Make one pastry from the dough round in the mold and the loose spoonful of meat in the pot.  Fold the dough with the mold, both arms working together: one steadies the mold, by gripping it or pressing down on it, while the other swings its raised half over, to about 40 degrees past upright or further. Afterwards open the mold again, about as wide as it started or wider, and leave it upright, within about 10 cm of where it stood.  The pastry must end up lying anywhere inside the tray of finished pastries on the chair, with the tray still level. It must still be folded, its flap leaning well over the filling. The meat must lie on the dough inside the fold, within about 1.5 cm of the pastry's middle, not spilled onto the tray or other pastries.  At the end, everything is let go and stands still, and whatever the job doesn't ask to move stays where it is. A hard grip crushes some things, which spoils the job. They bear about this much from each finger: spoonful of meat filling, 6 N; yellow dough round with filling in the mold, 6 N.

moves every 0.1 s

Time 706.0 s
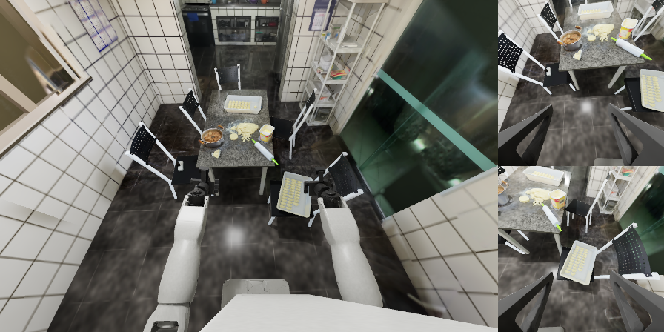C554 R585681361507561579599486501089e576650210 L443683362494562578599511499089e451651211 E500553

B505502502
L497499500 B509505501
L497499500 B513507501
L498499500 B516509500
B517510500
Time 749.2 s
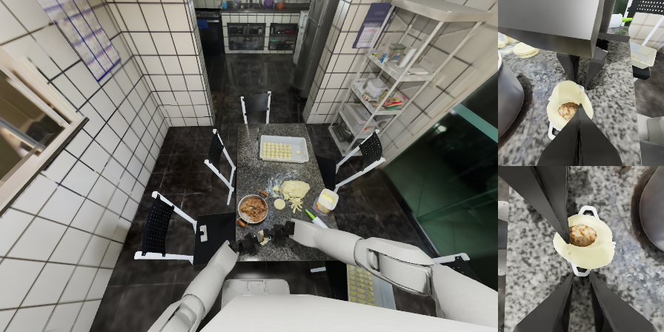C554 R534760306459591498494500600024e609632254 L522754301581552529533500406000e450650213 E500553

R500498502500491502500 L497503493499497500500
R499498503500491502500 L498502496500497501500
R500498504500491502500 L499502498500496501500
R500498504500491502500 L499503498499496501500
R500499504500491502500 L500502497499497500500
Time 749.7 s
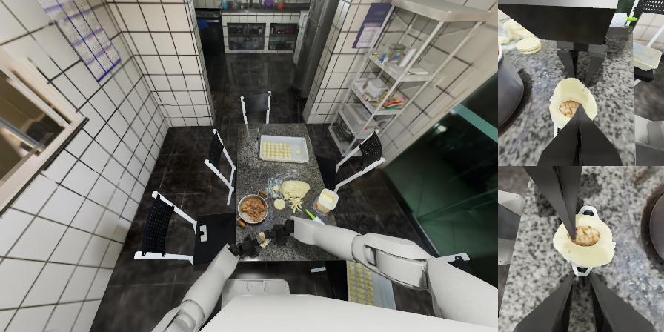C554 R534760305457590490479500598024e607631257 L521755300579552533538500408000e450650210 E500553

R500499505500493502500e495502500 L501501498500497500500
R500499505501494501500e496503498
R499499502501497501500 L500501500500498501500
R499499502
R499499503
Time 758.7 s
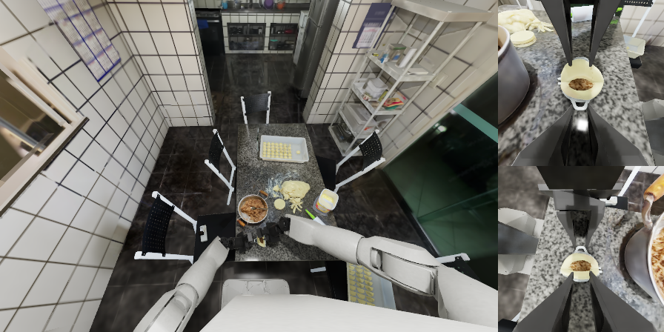C554 R519748304449586490480500598024e609631254 L509759302583553519522500402023e445649221 E500553

R473510490497500512500 L504499499
R479512492497500512500 L503500498
R486513493497500510500 L502500498
R490513495498500508500
R494509496499500504500
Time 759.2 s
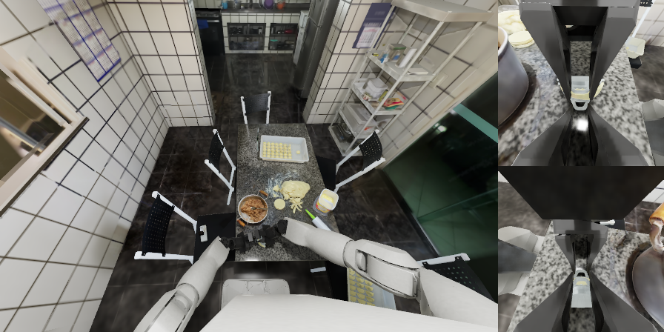C554 R511752302434574487480500598024e601636252 L510759302583553518522500402023e446649221 E500553

R499506497
R502498498500500497500
R504493499501500495500
R508488501502500493500
R511485503502500493500 L496501502
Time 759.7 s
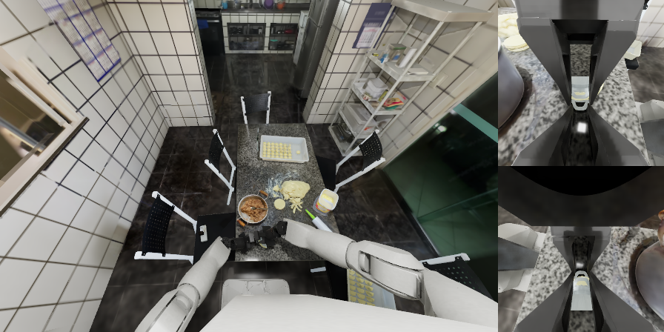C554 R513751300440579488481500598024e604635252 L513758301584551517520499402023e446649221 E500553

R513485504502499492500 L495502503
R514487505502499492500 L495502502
R515490505502499492500 L493503501
R517493505502499492500 L494503500
R520496505502499491500 L495502500
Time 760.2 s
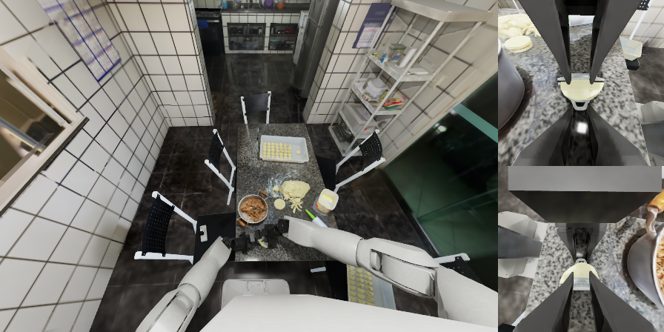C554 R518747302451587491481500598024e610631253 L513758301584551517520500402023e447649221 E500553

R521498505502499491500 L496502499
R524502506502500490500 L497501500
R525505506502500490500
R525509506502500489500
R525512506502500489500 L501498501
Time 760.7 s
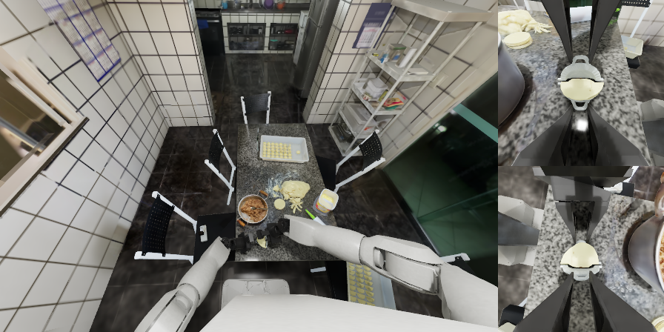C554 R526748304463593493480500598024e612630255 L511759301583553517521500402023e446649221 E500553

R522513505502500490500 L503498501
R518512504502500491500 L503499500
R509506503501500495516 L503499500500500499518
R504503502501500498516 L503499500500500499518
R501500501500500499510 L503499499500500499513
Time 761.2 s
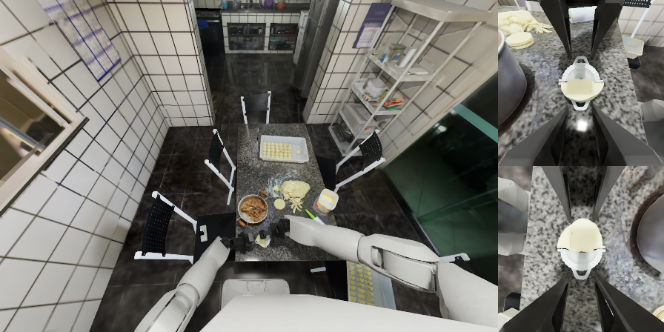C554 R532752305472596495480500598038e611630256 L511758301583553518521500402039e446649221 E500553

R498498501 L503500499
R498498501 L503500499
L502500500
hold
R497499499500500500507 L496497499
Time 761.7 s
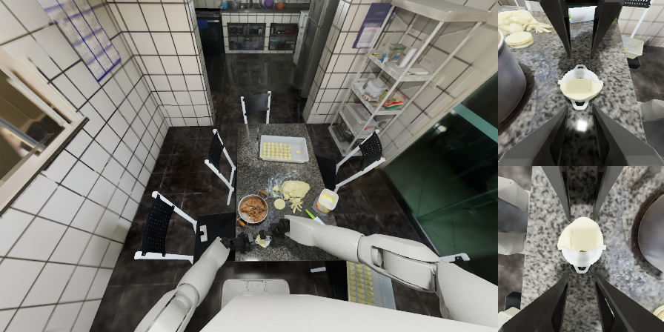C554 R532752305473596494480500598040e611630256 L511758301583552518521499402040e445649220 E500553

R495498499500500500507 L492494498
R492496498500500500521 L481487497
R489494497500500499518 L468485492
R491495498500500499510 L472491492
R489495498501499500520 L473489492
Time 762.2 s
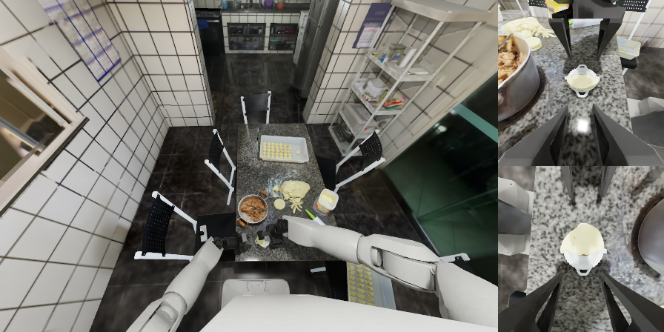C554 R530751304475597494481501598065e611630256 L501752300584552518521500402040e437648214 E500553

R489494499501499499519 L476482492
R489494499500500499510 L479478494
R485495499500500500512 L478485492
R483497498501500500512 L479489493
R483498498501500500507 L483490494
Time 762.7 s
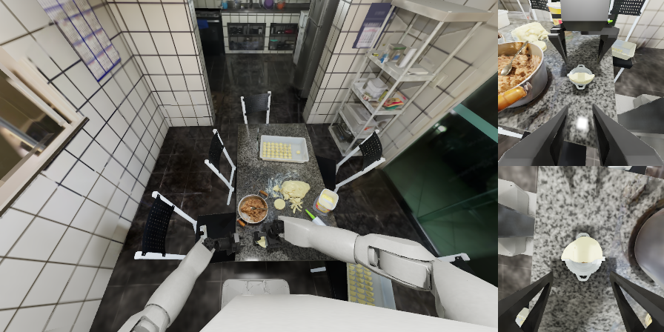C554 R525749303477597495481500598089e609630257 L493743297584552518521500402040e427645207 E500553

R485499497 L488491496
R488499498 L491493497
R493500499 L494497497
R496503500 L495498498
R497506500 L496498499
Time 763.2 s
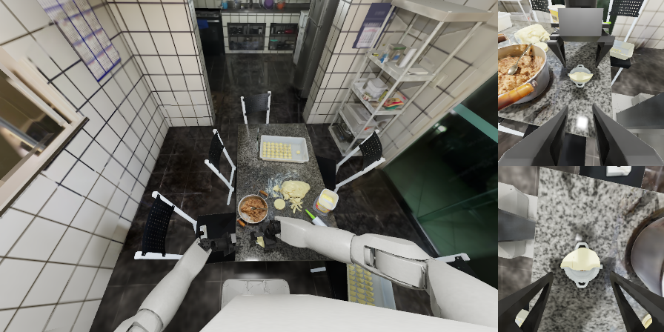C554 R521749303476597495480500598089e606631257 L490740296584551518521500402040e424644204 E500553

R496508500 L495497499
R496508499 L494497499
R495508498 L493497498
R496505498 L496499498
R498502499 L497501499
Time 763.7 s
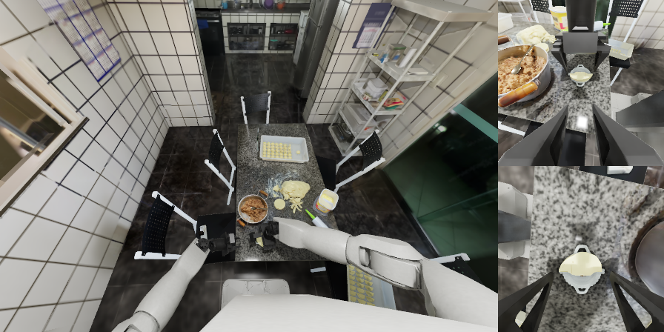C554 R520752302477597495481500598089e604632257 L488739296584552518521500402040e422644203 E500553

hold
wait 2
R498504500
R496508500
R495509498
R494508497
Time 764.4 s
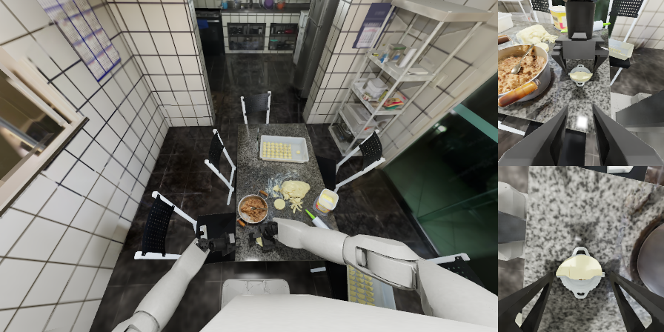C554 R519755303476597496481499598089e602633257 L488739296584552518521500402040e422643203 E500553

R495508497
R496508498
R497505499
R497504498
R498504499
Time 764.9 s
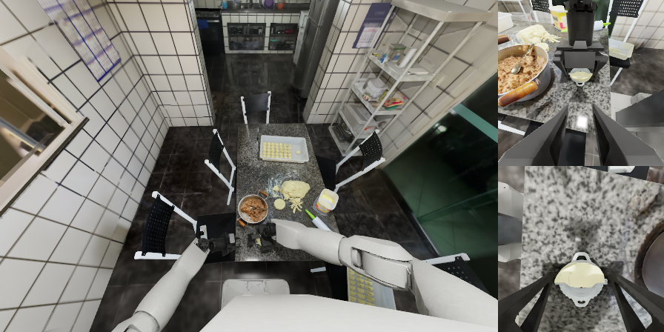C554 R518757302476597496481500598089e599635256 L488739296584552518521500402040e422643203 E500553

R499503499
R499501498
hold
hold
R499501499499501500487
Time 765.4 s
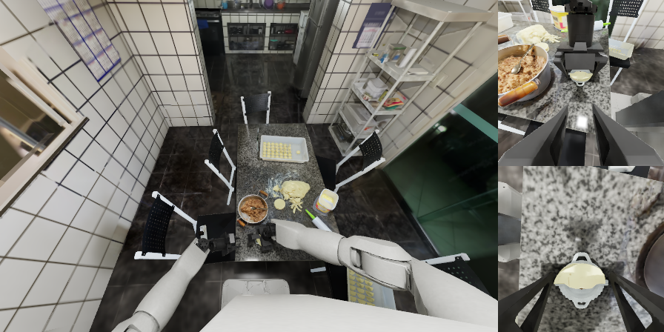C554 R518758302476597496481500598086e598635256 L488739296584552518521500402040e422643203 E500553

R500501499500501500487
R499500499500500500492
hold
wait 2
R500500501500500500492
R500500501500500500492
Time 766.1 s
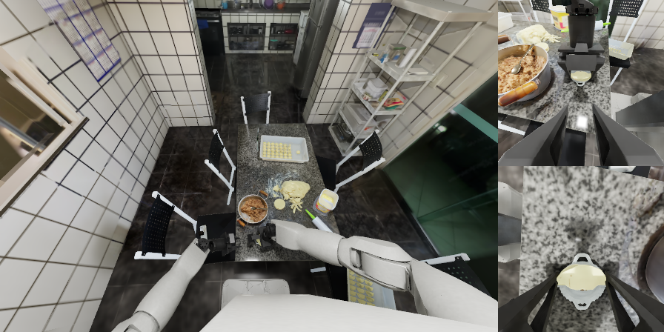C554 R518758302476597496481500598070e598635256 L488739296584552518521500402040e422643203 E500553

hold
hold
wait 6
R500493499
R500486500
R500469499
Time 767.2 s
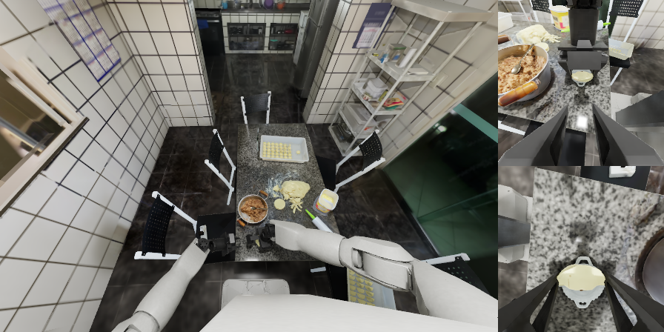C554 R516754300476597495480500598069e601634256 L488739296584552518521500402040e422643203 E500553

R504457502
R516458500500499500500
R525465497501498500500
R535482489501497499500
R539494485500496499500
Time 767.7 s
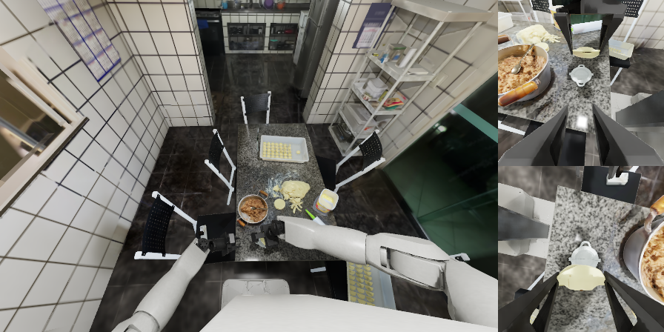C554 R524738299476597495477499597069e616626256 L488739296584552518521500402040e422643203 E500553

R539501480499495499500
R526501487499497499500
R524500488500497500500
R527500485500495500500e521493485
R532499481500495501500e524491482
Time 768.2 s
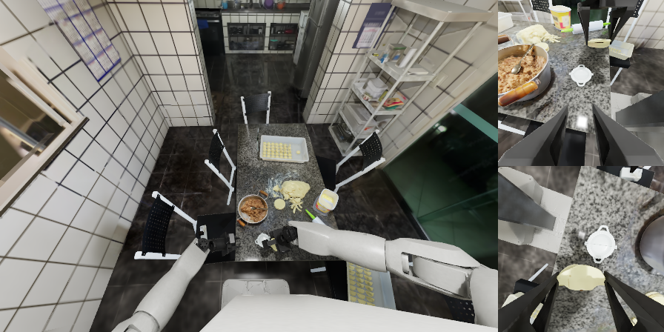C554 R536737291476597493469499595069e627622252 L488739296584552518521500402040e422643203 E500553

R529503483
R531503485500497499500
R531501485501495499500
R531499481500495500500
R524499489e515493485
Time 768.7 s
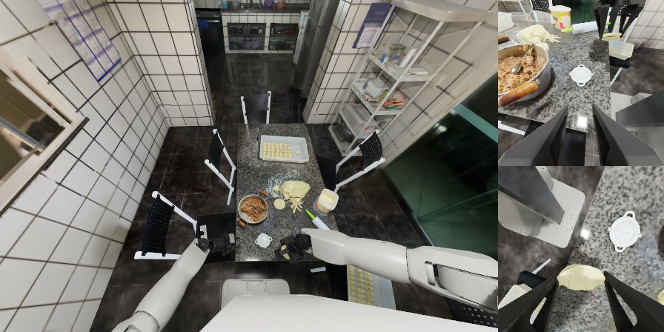C554 R551738283477597491463500593069e636617246 L488739296584552518521500402040e422643203 E500553

R529500490500497499500e516493483
R531502482500496500500
R533502475499495500500
R526501482499497500500
R528500487500497499500
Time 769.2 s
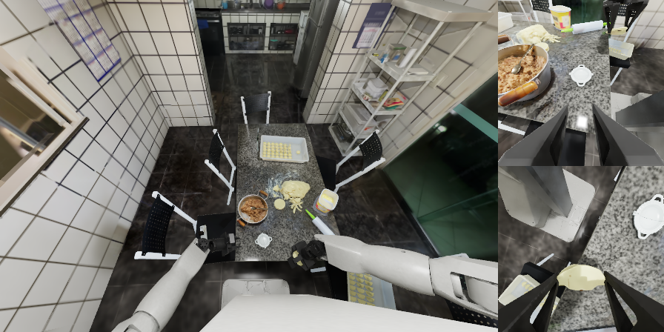C554 R565739276479597489457501590069e644612239 L488739296584552518521500402040e422643203 E500553

R529499486501496500500
R532499482500495501500
R525500487500497500500e512492485
R529501488500497499500e512491484
R531502481499496499500
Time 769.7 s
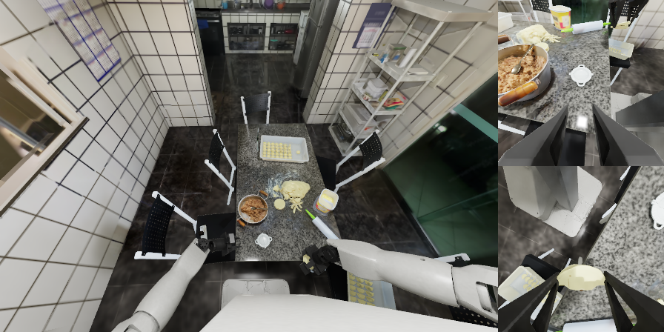C554 R577738271479597489450499587069e650607234 L488739296584552518521500402040e422643203 E500553

R534501477499495500500
R526500485500497499500
R529500486500497499500
R530499485500496500500
R532499482500495500500
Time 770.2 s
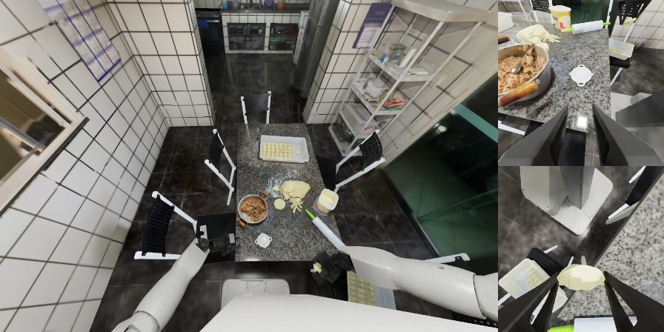C554 R589738263479597487444499583069e655601229 L488739296584552518521500402040e422643203 E500553

R527500485500497499500e509491485
R528502485500497499500e508492485
R530504479499496500500
R534505475498495500500
R526503487
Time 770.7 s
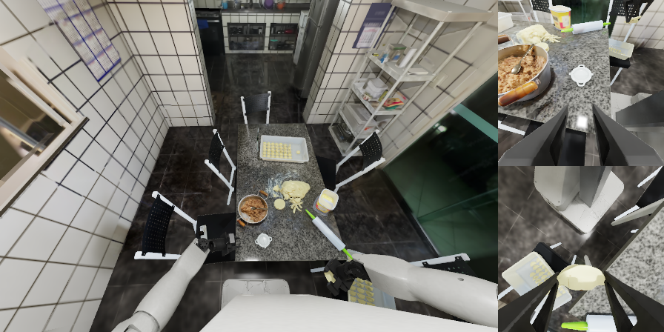C554 R602739255480597485438499578069e659597224 L488739296584552518521500402040e422643203 E500553

R529506488500497499500
R529509485500496500500
R533510481500495500500
R534513478499495499500
R537515480499495499500e501501488
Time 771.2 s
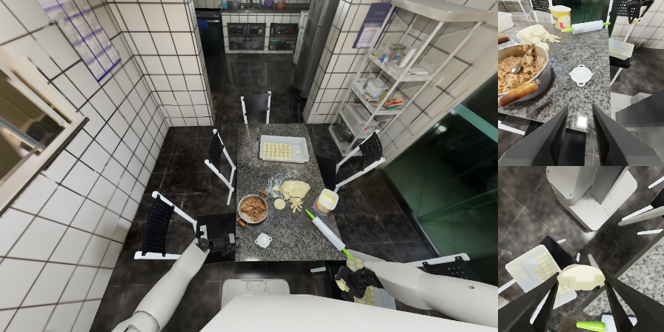C554 R616744248482597484431499573069e660595221 L488739296584552518521500402040e422643203 E500553

R534517483500495499500e499504489
R520511485
R519513482499497499500
R521517486500496501500
R528522484499495500500
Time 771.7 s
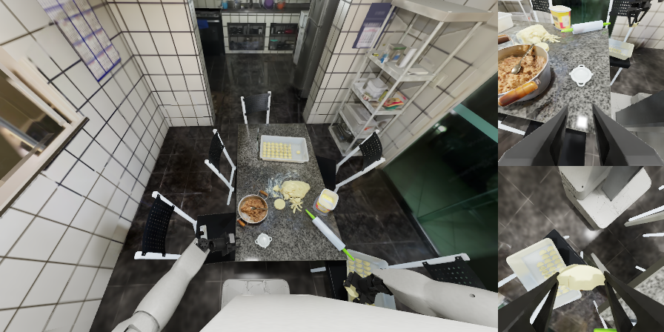C554 R629751242483597484426499568069e659597219 L488739296584552518521500402040e422643203 E500553

R520515487499497499500
R518515487499497499500
R520519488500496501500
R526524485500495500500
R519516486499497499500e493513492
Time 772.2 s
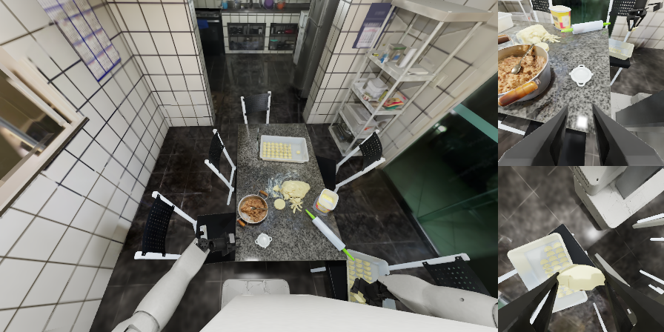C554 R640760237485597482422500562069e656603218 L488739296584552518521500402040e422643203 E500553

R517516486499497500500e492514492
R520520482500496501500
R527524478499495499500
R518516487499497499500
R516516488499497500500
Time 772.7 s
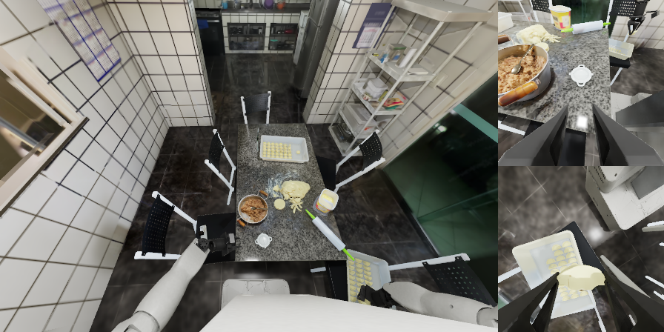C554 R650769230486597481418500557069e651610216 L488739296584552518521500402040e422643203 E500553

R519519488500496501500
R527523485500495499500
R517516487499497499500
R516516487499497500500
R518520487500496501500e467532494
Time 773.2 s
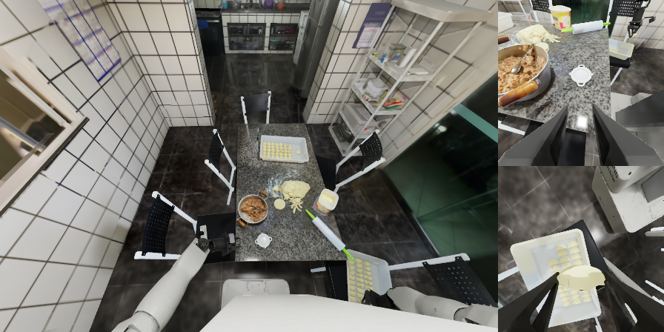C554 R660777225487597481414499551069e641620216 L488739296584552518521500402040e422644203 E500553

R527524485499495499500e447546494
R513518483499497500500
R513520482498496500500e453545496
R518522486500495499500
R514519489500498499500 L500503499
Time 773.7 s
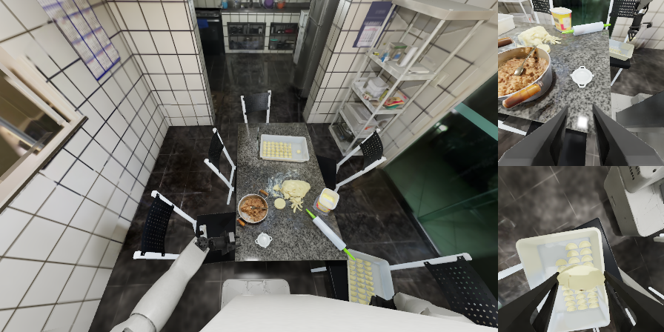C553 R668785212489597480411499546069e622637208 L488737291584552518521500402040e419645196 E500553

R515519487500497499500 L500506497
R515513492499498500500 L501502498
R515509495 L502498499
R518512492500497499500 L500498502
R514511493500497500500 L499496502
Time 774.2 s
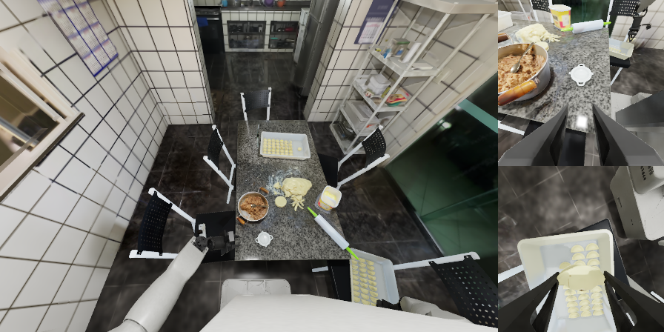C554 R671785214490597479409499542069e621639211 L485733294584552518522500402040e414646196 E500553

R517516489500497499500 L499498500
R515513493500498500500 L500499498
R520516489500497499500 L501499498
R516512492500498500500
R512510494 L500497501
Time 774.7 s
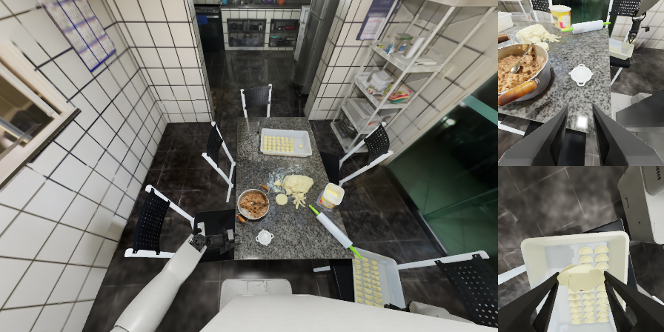C553 R681778212491597479408499539068e628634211 L490721296584552518521500402040e415640196 E500553

R515512492499498500500 L500497500
R519515490499497500500 L500496500
R520517489500497500500
R519515490500497500500
R516512492
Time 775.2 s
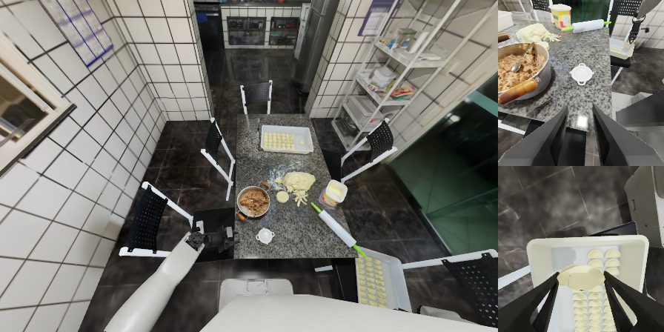C553 R687775210491597478406499535068e630633211 L489713298584552518521500402040e410639195 E500553

R512510495 L501497499
R509508496500499500500 L500495501
R508507495 L500495501
R508506495500498500500 L500496500
R508506495 L501497499
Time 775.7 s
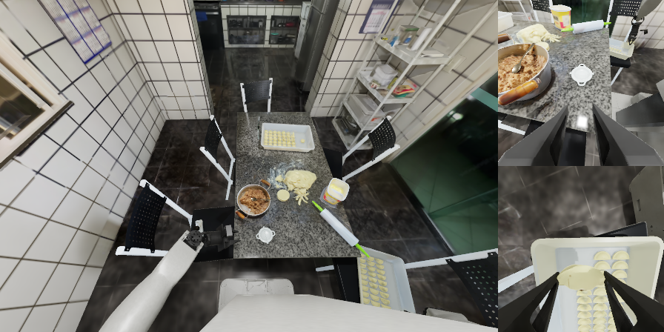C554 R692772206492597478406499533068e633631208 L490706295584552518521500402040e409636191 E500553

R508505495
R506504496
R503503497
R502501498
L500498500
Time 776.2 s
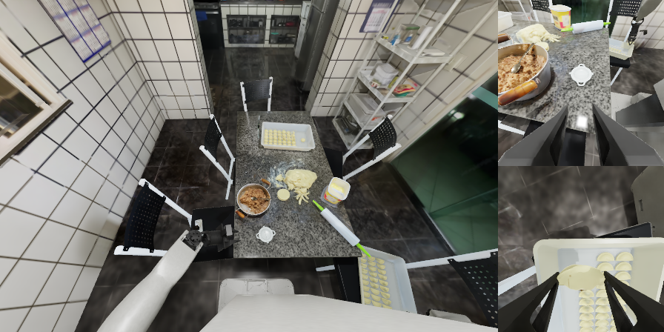C553 R690773206492597478406499534068e630633209 L488706299584552517520500402040e405638195 E500553

R502500499
R502500499
R502501499
hold
hold
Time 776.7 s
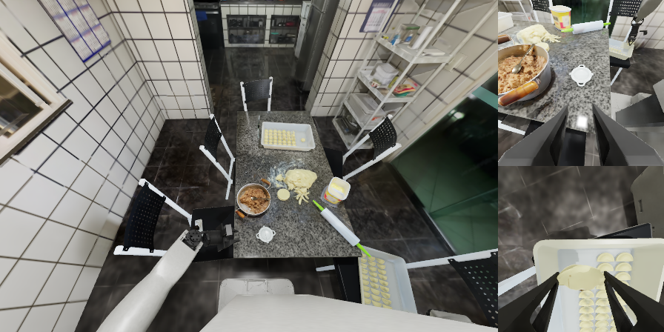C553 R690773206491597478406499534068e630633209 L488705299584552517520500402040e405638195 E500553

hold
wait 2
R502506502
R505512503500499500500
R507522505500498498500 L500502500
R506520504500499500500 L500505499
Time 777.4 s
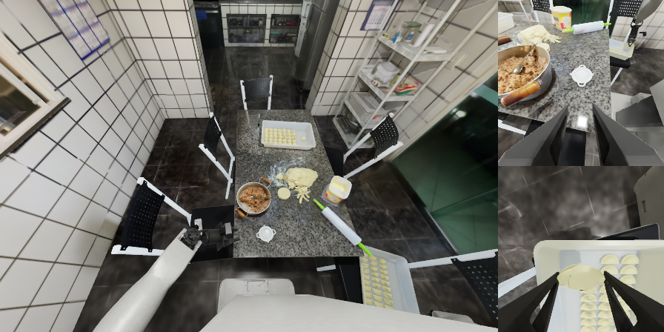C554 R698773204493597477405500531068e637633207 L493701295584552518522500402040e410638189 E500553

R505524505 L500504499
R505522505
R505524504
R502523503
R500521502
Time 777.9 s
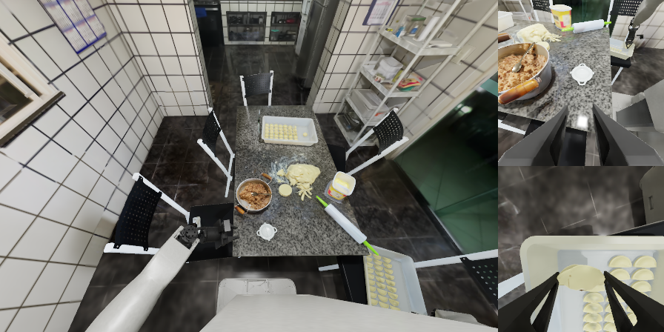C553 R697768207492597478405500530068e635629210 L490690297584552518521500402040e404633190 E500553

R498517502 L501497499
R499514502 L500495500
R500509502 L500495501
R500508500 L500497500
R500508500 L500497499
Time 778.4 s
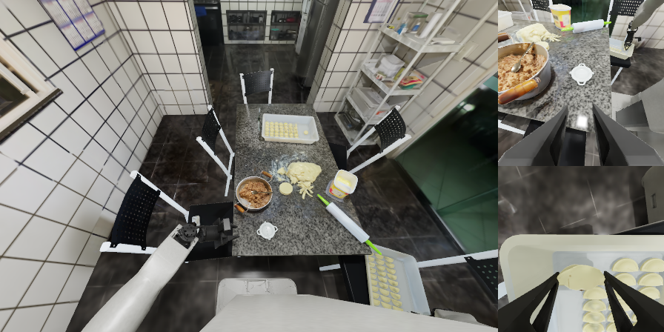C554 R696770206492597478405499531068e634631208 L489686295584552518521500402040e402633188 E500553

R499510501 L500497500
R500508500
R500506500
R500505500
R500504500500500500518
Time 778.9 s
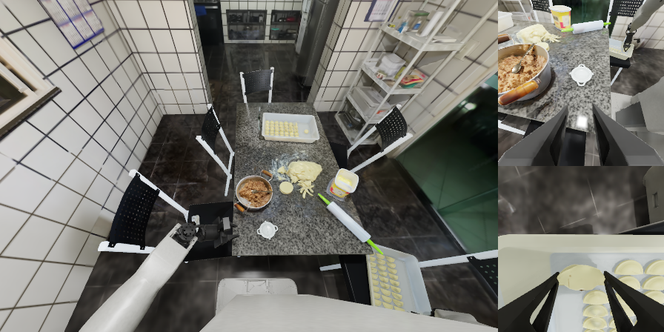C553 R697767211492597478404499529072e636628212 L489681297583552519522500403040e402630189 E500553

R499503500500500500518
R500502500500500500511
hold
hold
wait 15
R500494501
